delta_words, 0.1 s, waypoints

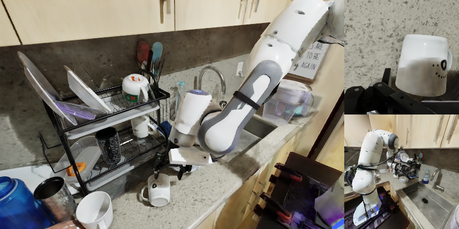R -27 527 409, -30 94 -16, -92 -33 -21, 87. Camera 633, -1 52 86, 100 2 0

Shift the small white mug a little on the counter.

R left 6 down 5 away 5 tipnear 7 cw 1 tipleft 4 open 1
